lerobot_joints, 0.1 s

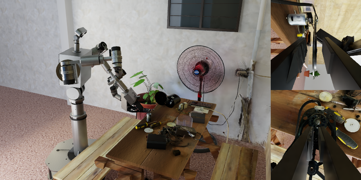R joints 13 73 -15 -93 54 73 114, 471 -150 113, 63 -1 -77, -2 -100 0, 9. L joints 45 93 -19 -75 -113 -42 -18, 416 -90 95, 67 -75 -1, 0 -1 100, 28. Camera 617 -1835 875, -10 93 -34, 99 11 0
{"right_j1.pos": 13.3, "right_j2.pos": 73.3, "right_j3.pos": -15.2, "right_j4.pos": -93.4, "right_j5.pos": 54.0, "right_j6.pos": 73.2, "right_j7.pos": 114.3, "right_grip.pos": 12, "left_j1.pos": 44.7, "left_j2.pos": 93.4, "left_j3.pos": -19.4, "left_j4.pos": -75.2, "left_j5.pos": -112.9, "left_j6.pos": -42.0, "left_j7.pos": -17.5, "left_grip.pos": 39}

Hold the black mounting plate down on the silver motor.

{"right_j1.pos": 13.3, "right_j2.pos": 73.3, "right_j3.pos": -15.2, "right_j4.pos": -93.4, "right_j5.pos": 54.0, "right_j6.pos": 73.2, "right_j7.pos": 114.3, "right_grip.pos": 0, "left_j1.pos": 42.7, "left_j2.pos": 96.1, "left_j3.pos": -19.5, "left_j4.pos": -70.4, "left_j5.pos": -112.0, "left_j6.pos": -41.8, "left_j7.pos": -20.2, "left_grip.pos": 37}
